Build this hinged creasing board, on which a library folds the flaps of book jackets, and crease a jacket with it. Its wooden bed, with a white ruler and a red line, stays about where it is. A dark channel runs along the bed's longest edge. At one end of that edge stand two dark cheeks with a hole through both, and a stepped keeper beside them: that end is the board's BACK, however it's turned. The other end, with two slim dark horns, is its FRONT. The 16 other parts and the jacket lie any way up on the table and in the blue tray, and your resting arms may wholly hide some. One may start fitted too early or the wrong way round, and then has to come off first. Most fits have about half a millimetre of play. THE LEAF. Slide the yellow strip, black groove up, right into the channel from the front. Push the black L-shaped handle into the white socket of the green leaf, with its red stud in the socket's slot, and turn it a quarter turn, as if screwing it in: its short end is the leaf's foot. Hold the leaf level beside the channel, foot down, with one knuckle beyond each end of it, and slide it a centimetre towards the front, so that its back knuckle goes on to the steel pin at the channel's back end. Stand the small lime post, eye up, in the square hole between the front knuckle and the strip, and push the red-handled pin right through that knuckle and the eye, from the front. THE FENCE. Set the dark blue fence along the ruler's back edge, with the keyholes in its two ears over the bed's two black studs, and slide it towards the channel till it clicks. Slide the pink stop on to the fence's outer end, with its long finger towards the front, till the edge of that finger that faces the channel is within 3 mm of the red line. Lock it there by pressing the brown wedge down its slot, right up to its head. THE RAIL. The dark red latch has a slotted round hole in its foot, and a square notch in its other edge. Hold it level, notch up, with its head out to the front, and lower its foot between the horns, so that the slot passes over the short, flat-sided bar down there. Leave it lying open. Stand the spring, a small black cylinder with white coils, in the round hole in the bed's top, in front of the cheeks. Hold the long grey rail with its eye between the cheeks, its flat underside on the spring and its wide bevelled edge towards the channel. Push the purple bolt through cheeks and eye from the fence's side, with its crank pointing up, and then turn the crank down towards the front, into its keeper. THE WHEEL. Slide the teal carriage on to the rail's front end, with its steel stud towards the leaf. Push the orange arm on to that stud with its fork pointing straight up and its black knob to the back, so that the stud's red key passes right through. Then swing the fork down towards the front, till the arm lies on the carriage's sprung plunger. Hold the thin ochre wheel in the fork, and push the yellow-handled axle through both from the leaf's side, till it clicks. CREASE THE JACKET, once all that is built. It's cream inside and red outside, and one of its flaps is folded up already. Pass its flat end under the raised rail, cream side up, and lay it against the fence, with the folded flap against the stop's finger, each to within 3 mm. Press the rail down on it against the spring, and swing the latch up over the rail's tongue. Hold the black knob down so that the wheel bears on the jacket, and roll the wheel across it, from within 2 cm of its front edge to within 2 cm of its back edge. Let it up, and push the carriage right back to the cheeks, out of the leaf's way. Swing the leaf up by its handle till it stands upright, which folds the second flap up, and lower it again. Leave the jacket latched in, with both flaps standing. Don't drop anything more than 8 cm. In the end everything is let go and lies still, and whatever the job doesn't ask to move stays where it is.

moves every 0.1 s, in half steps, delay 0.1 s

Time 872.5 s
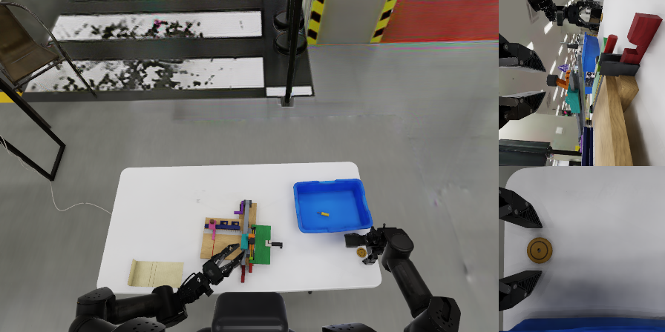C561 R616833332499600500499500600067e614731255 L486797329574511567432510573031e380741260

hold
R501500502500502500460
R501500502500502500460
R500500500500500500460
R500502497500500500460
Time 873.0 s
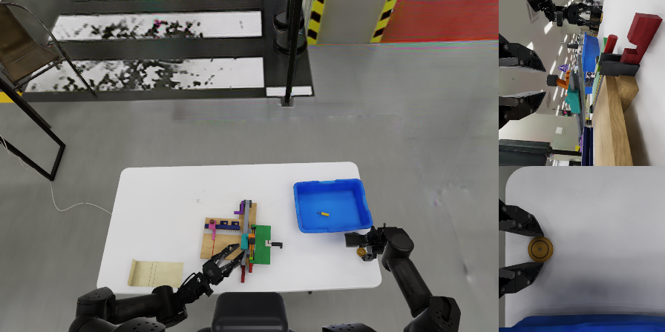C561 R617832333500600500499500600041e614731255 L486797329574511567432510573031e380741260

R500502497500500500460
R500502497500500500460
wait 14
R500490497 L492494516492494496500
R500480497 L483490533486488491500
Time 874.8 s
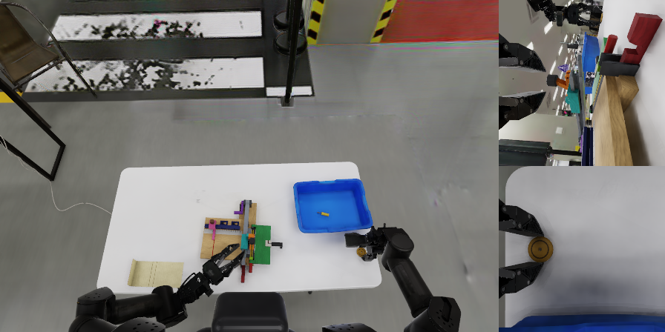C561 R616832332499600500499500600041e614730255 L486797329573512567432512572031e380741260

R488450504502500503490 L464478562476480478500
R474428509506498505490 L450470586469470469500
R443414511513494510490 L442466592469468466500
R416412508516494515490 L443466584469470463500
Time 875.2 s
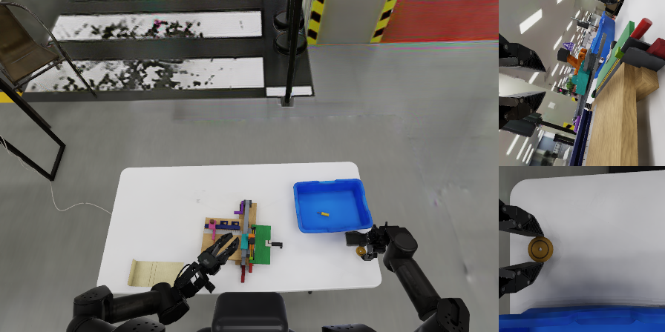C561 R612823332496600502499498600041e617724252 L478795342563515576425537555031e379739261

R398416507519492518490 L436470578470468460500
R392422507520490520490 L437470573471468459500
R387432503521488521490 L437474563473470458500
R385436504521490521490 L436476558473472458500
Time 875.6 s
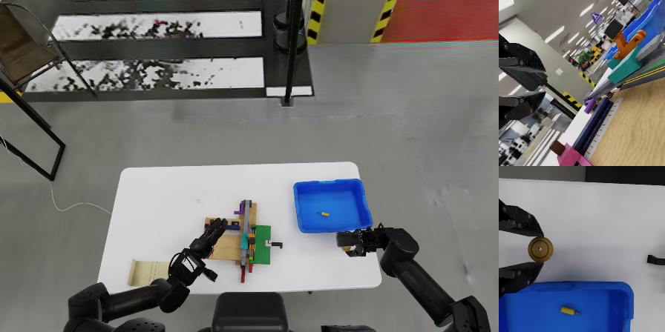C561 R590807333480597515496484599041e622710248 L465790357550517585432568526031e377737261

R381446502520490523490 L437480550473472455500
R378450505521488524490 L439478546475470454500e491496484
R372458504521488524490 L442484536476470455500e492498483
R371462502521490524490 L443486534476472455500
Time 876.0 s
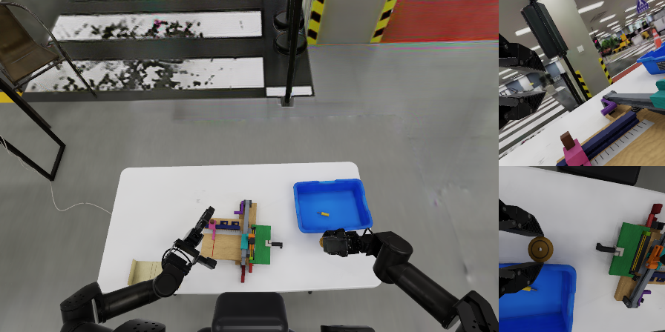C561 R566796335463589528493468594041e623702248 L452788366537521591455589497031e375735259

R367466500522490526490 L447488525477472453500
R367468503522490526490 L450486523478472454500
R366470502522490526490 L457492513478472454500
R365468504523490527490 L459492509478472454500
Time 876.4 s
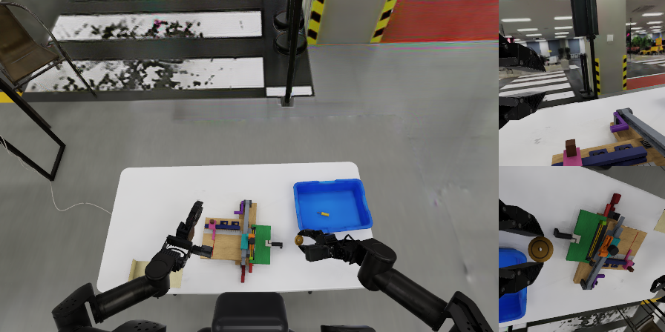C561 R540790335446576537494452588041e622711247 L441787371526528593491596474031e374734257

R364470506523490530490e464616489 L466498501477472453500
R364472506523490530490e454622492 L470496497477472453500
R365480504522492529490 L480498490475474454500
R365488504522492529490 L486496485475474454500
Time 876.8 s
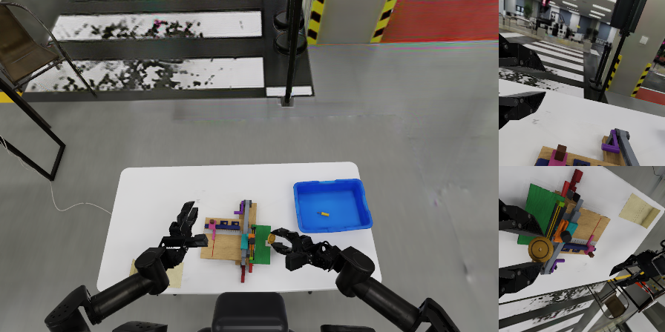C561 R513785336431557544499438578041e614732246 L435789370518538591530586458031e373733254

R364500506522490529490 L496494475475474454500
R366510506523490527490 L506496468473476455500e502514473
R371524505522492526490 L519494458471478455500e507520472
R374536503519492525490 L524492452468478454500
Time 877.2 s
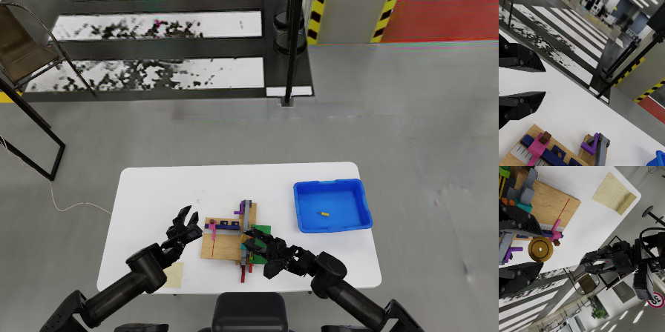C561 R486786337419534547508426567041e600751248 L436790364517551585563561451031e373734250

R407534503513492518490 L535482443467480457500
R439528506508494511490 L543478435466482458500
R474510509506498505490 L556470422461486459500
R492502506 L559464415460488460500
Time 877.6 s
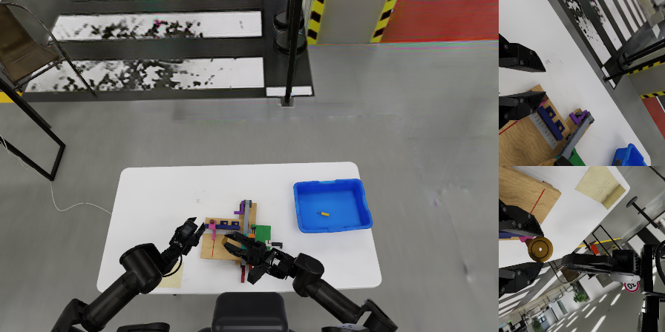C561 R470792337413520545514422561041e587761252 L444789349524566571584523450031e376740246

R500494507 L562450413462492463500
R501494504 L561446411463494468500
R501494504 L552462436472498476500
R501494504 L542482456480500483500e482476513
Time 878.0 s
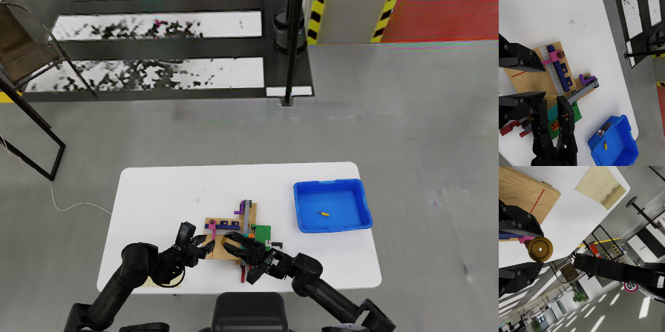C561 R469793337413520545514422561041e587761253 L457781330539576552587488453031e381746246

R501496504 L527504482490500493500e490486510
R500498503 L514514502
L506508508
L502500503
